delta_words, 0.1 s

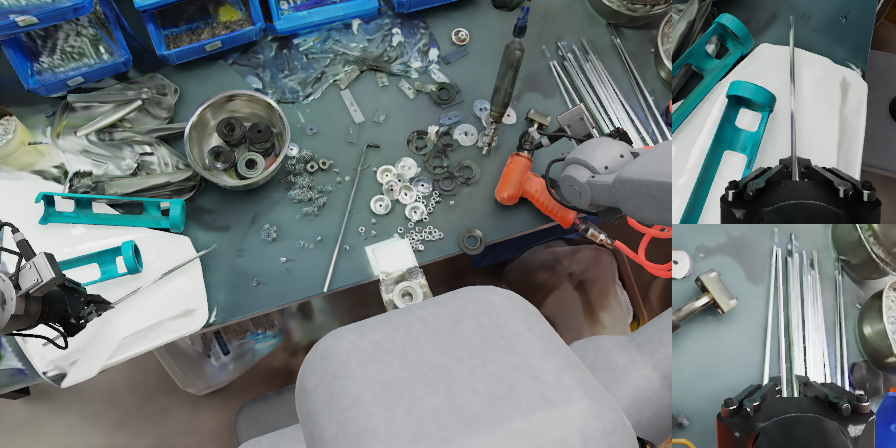R 465 1049 502, 38 77 52, 76 -57 30, 14. L -360 1038 211, 30 94 18, 53 0 -85, 6. Camera 1076, 0 95 32, 100 0 0

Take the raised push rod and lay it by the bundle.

R left 26 up 38 near 15 tipnear 1 ccw 3 tipleft 2 close 1 L right 3 up 49 away 2 tipaway 0 close 6
